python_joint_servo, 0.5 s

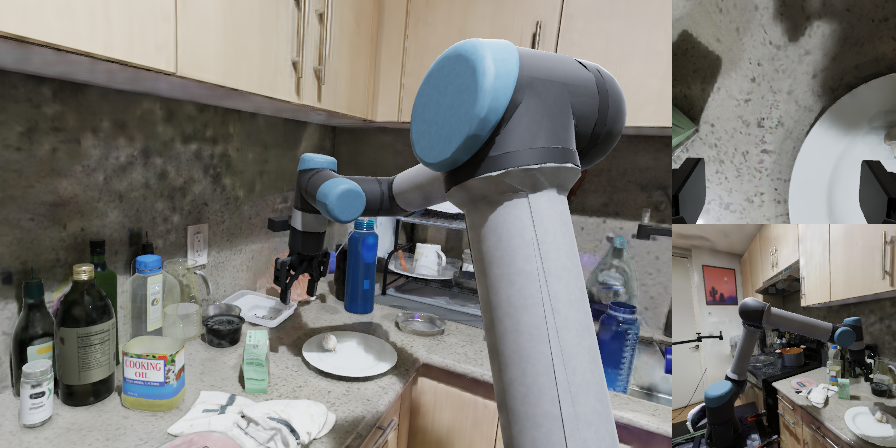R joints -209 -68 86 -117 -87 -22, 654 -198 169, 15 -3 -99, -12 -99 1, 66. Camera 83 460 475, 58 -80 -17, -80 -60 6
arm.servo_j([-3.650, -1.180, 1.504, -2.041, -1.524, -0.390])
arm.gripper.move(0.066)

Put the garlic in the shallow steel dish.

arm.servo_j([-3.778, -0.999, 1.362, -1.930, -1.568, -0.557])
